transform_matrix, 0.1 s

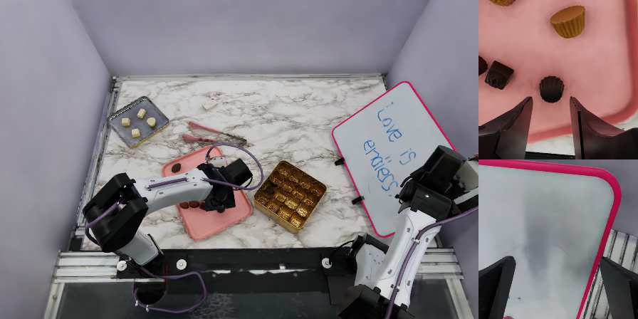R 138 -490 219, 28 -82 -50, -95 -32 0, 88. L 180 103 39, 34 4 -94, 15 -99 1, 39. Camera -176 45 953, 50 0 -87, -1 -100 0
right matrix: 0.158 -0.948 0.278 0.138 -0.471 -0.320 -0.822 -0.490 0.868 -0.001 -0.497 0.219; gripper: 0.088
left matrix: 0.929 0.146 0.340 0.180 0.139 -0.989 0.045 0.103 0.343 0.005 -0.939 0.039; gripper: 0.039

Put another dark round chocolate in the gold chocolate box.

right matrix: 0.157 -0.948 0.278 0.138 -0.472 -0.320 -0.822 -0.490 0.868 -0.002 -0.497 0.219
left matrix: 0.931 0.146 0.334 0.180 0.133 -0.989 0.059 0.102 0.339 -0.011 -0.941 0.025
